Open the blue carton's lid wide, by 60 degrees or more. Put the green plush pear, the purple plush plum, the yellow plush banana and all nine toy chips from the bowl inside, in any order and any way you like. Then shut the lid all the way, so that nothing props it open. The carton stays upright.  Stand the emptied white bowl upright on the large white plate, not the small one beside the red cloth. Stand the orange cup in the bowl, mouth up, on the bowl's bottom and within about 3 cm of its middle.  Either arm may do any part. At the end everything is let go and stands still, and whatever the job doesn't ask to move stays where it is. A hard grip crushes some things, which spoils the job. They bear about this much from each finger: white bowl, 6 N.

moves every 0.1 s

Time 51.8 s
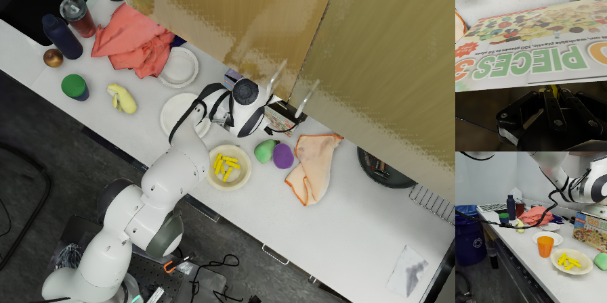C579 R545845372536587533430503571009e449761263

R509536509495498509491
R508527508498498507491
R506516507500497505514
R505506505501497504514
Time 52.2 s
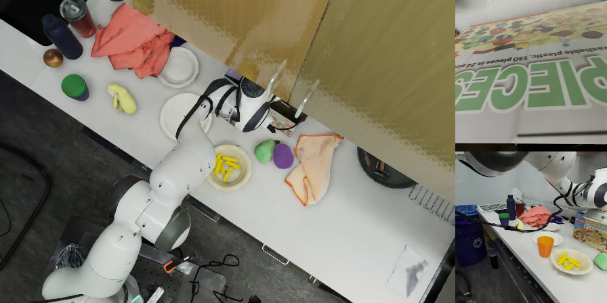C579 R547853374532591528430503571013e452770266

R504500503502498503514
R503498502502498503505
R502499501502498503500
R501500500502498503500
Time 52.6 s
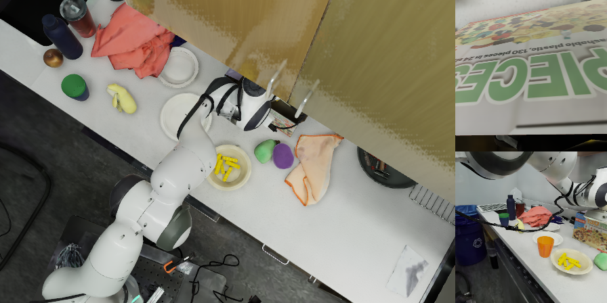C579 R547853374531591528429502571023e452771266

R502501500502498502500
hold
hold
hold
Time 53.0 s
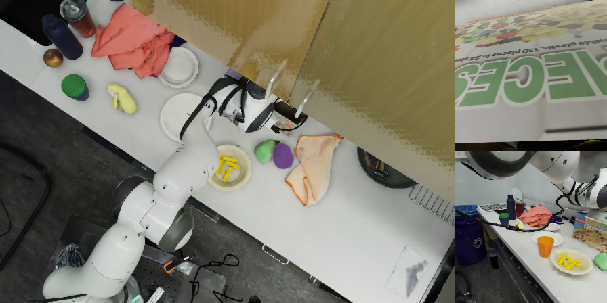C579 R548853374529591530428500570023e453772266

R498500502
hold
hold
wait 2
R501489500502500498500
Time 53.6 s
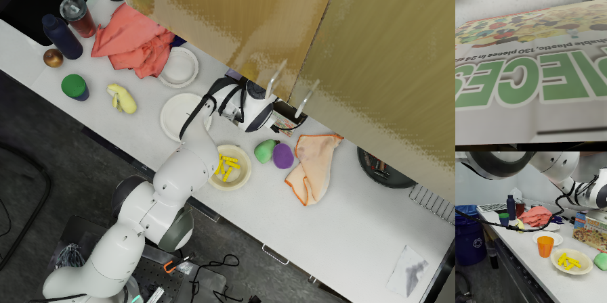C579 R547853375529591530428500570023e453771266

R501478500504500496500
R500461498509500492500
R497447494512500488500
R491439486515501485500
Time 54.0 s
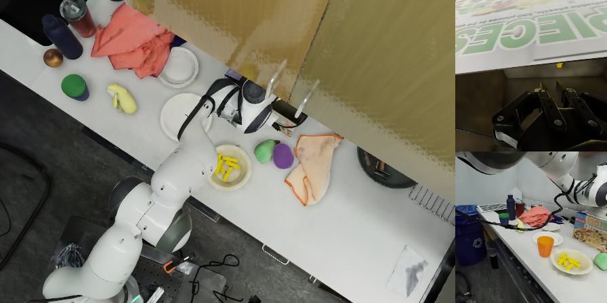C579 R550843378538583541428499569023e452767264

R485437479517501483500
R472440461513501486500
R460444444509502491500
R446459426502502498500
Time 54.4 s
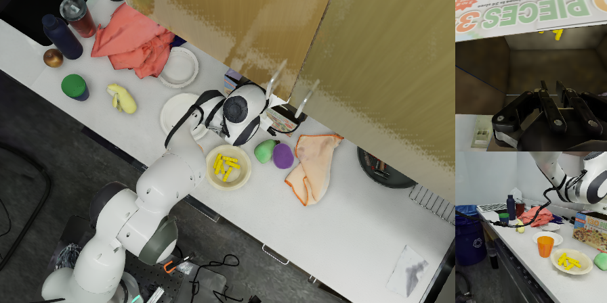C579 R548825374550569553427500569023e444752257

R436472413498502502500
R429489406492498506500
R426502403488495508500
R430512411483488509539
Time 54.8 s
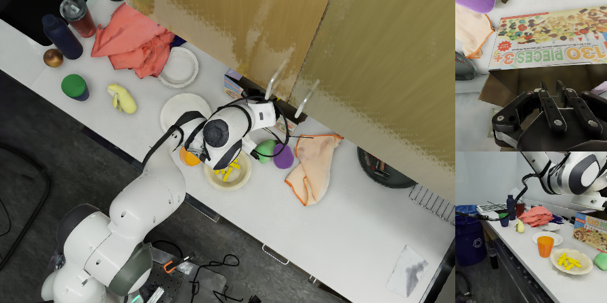C579 R533821354546574549426501567025e434735243

R436517419479484510539
R445518432478480510536
R452518443478479510527
R458518452478478509518
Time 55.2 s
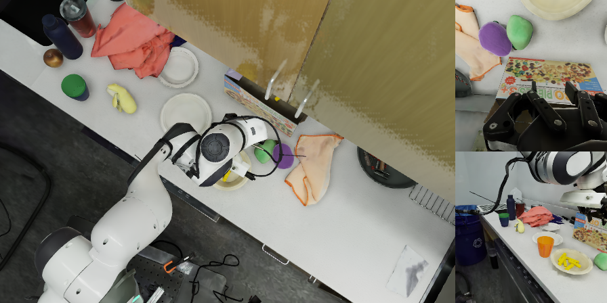C579 R519827336529588538414506551058e427728232

R462519457478477509509
R465519460478477509500
R468519461479477509500
R472517463479478508500
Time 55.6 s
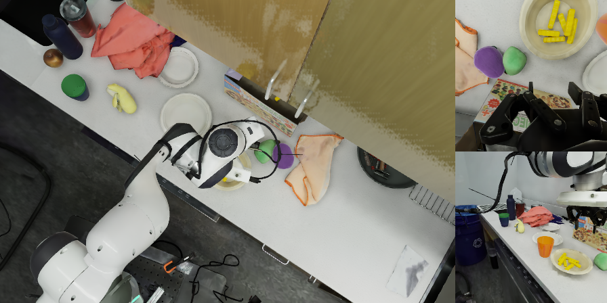C579 R509834325512597523404505528063e426727230

R475515464479478507500
R479513467481480506500
R484511471483482505500
R490509477486487503500
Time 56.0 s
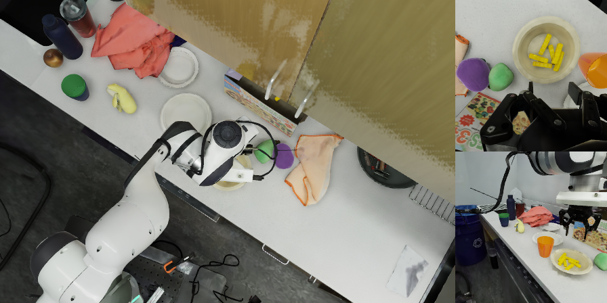C579 R501838317501600508400500508063e426727230

R495507482489490501500
R499504488492494500500
R502502491495497499500
R503500493496498499500
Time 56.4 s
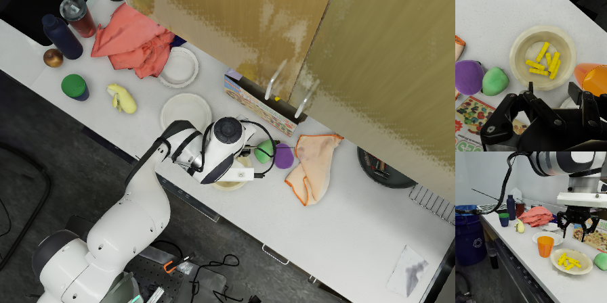C579 R499840315499600503400499502063e427727231

R504499493496499499500
R504499493497499499500
R504499493497500498500
R503499494
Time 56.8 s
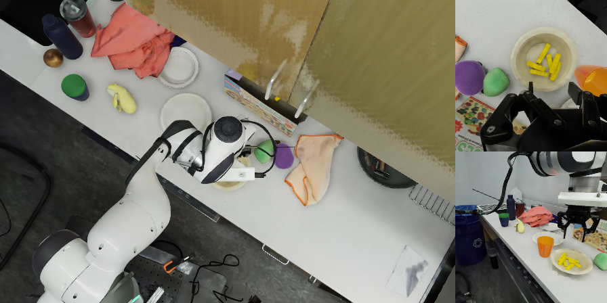C579 R500840314499600501400499500063e427727231

R502499496
R500499498
hold
hold
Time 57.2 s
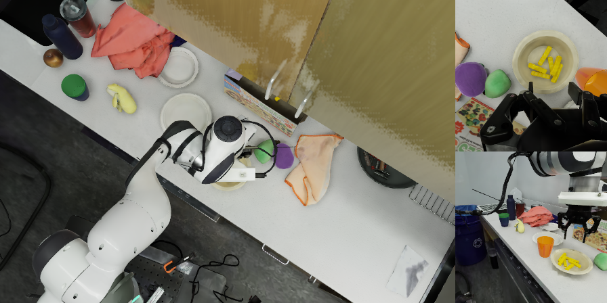C579 R500840313500600500400500500063e427727231

hold
hold
hold
hold
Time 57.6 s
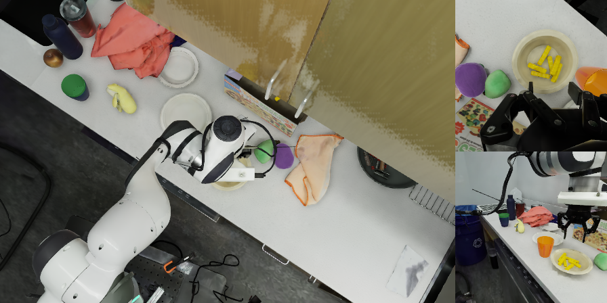C579 R500840314500600500400500501063e427727231

hold
R503509495500499500473
R505518492500498500473
R504533480500496500477
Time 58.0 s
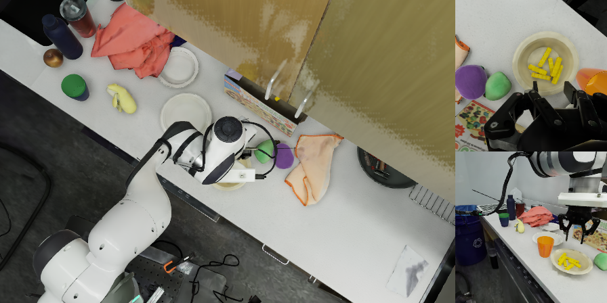C579 R500841312500600499400500502045e427727231

R502546470500494500486
R501552471501494500495
R501551476502494499500
R498542482502495499500
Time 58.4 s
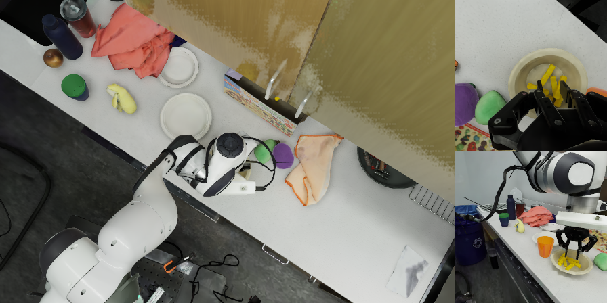C579 R500855304499600498400499499035e430728231

R495534487502496499500
R496521492502497499500
R499511496502497498500
R501505498503497498500
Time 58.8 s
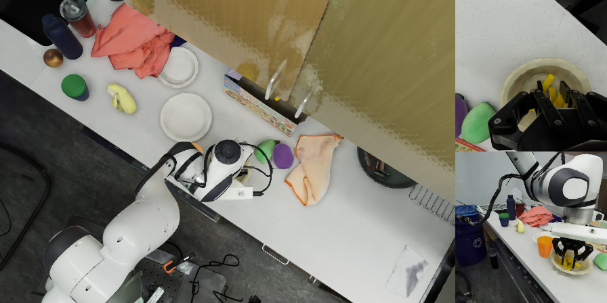C579 R498861301498600498400498499035e431729232

R502503499503497498500
R502503499502497498500
R502503499502497499500
R501502498502498499500
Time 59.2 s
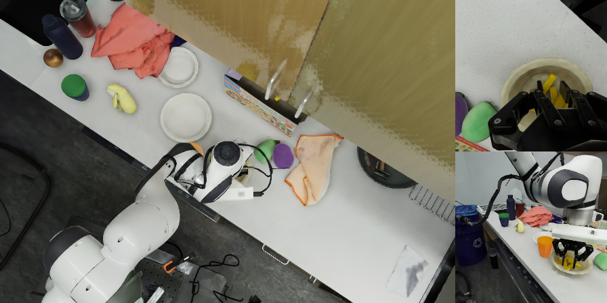C579 R499862301499600499400499497035e431729232

hold
hold
R497499501
R497498502
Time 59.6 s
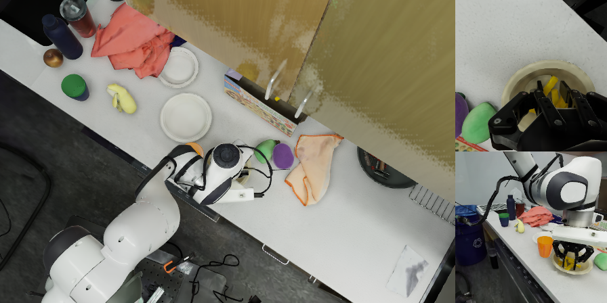C579 R499862301500600499400500496035e431729232

R498497502
R499498501
hold
hold
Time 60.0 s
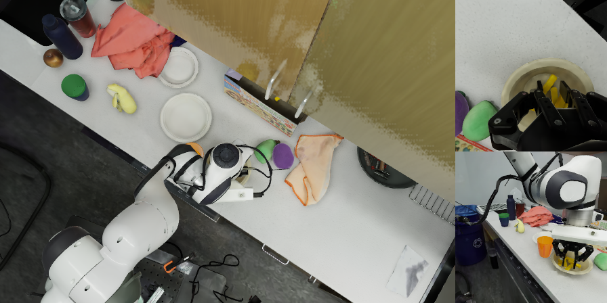C579 R499862301500600500400500496035e430729232

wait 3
R501503501
R502505502
R502508502
R502510502
R501512501
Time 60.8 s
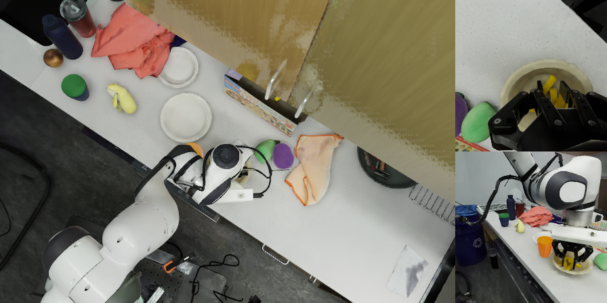C579 R499862301500600500400500496035e430729232

R501513501
R501512502
R502510502
R503508505500498500500
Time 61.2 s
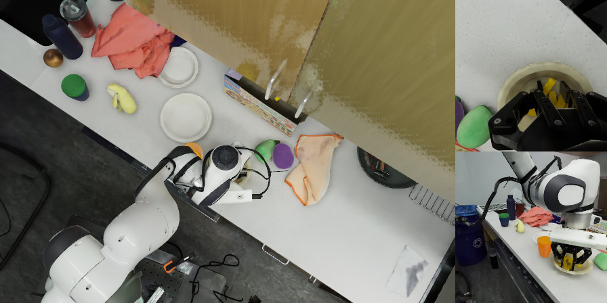C579 R498864300500600500400500496035e431729232

R504508508500497500500
R504508511500495500500
R505508513500494500500
R506508514500494500500
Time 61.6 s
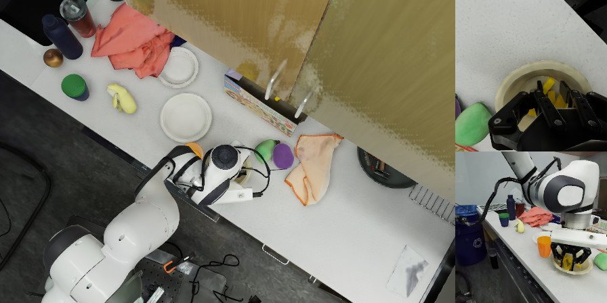C579 R498864301499600500400499491035e431729233

R507508515500494500500
R506507514500492500500
R505507513500490500500
R504506511500488500465
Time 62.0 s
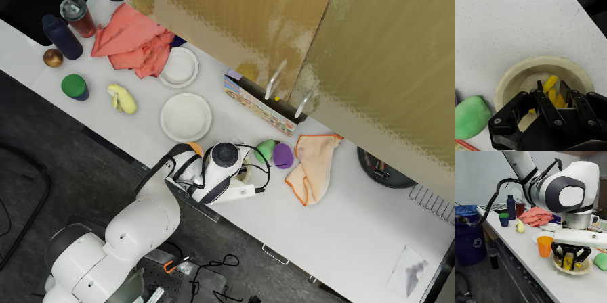C579 R498864303500600500401500483033e431730234

R503506510500487500465
R503506509500490500469
R503507508499494500478
R499500505499497500488
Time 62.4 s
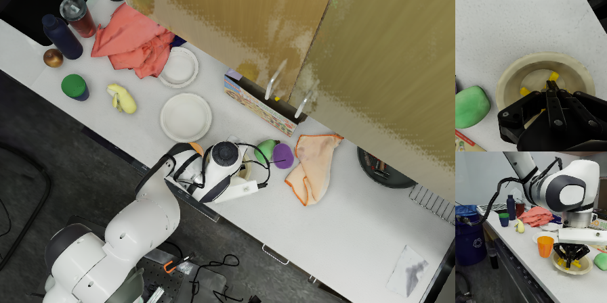C579 R498864304500600501403500475001e431729233

R497491502
R499474501
R500459501
R501449502
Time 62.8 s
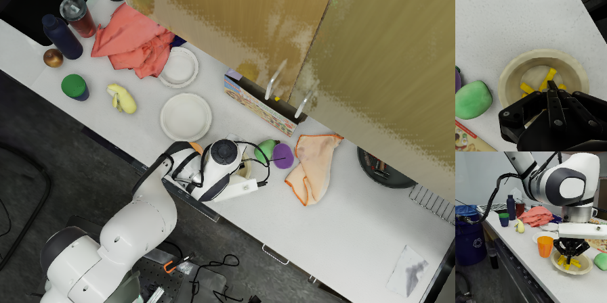C579 R498858304500600501403501474000e429728231

R502445503
R502456503
R501468502
R500483502
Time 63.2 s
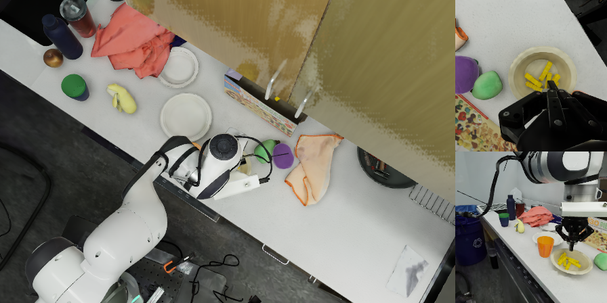C579 R499844305501600501403502474000e424725227

R500494502
R500499502
R500500502
R501500502
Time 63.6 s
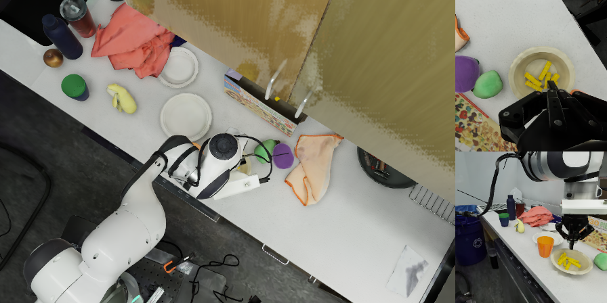C579 R499843304501600501403501474000e424725226

R501500502
R502500503
R502501503
R503502502
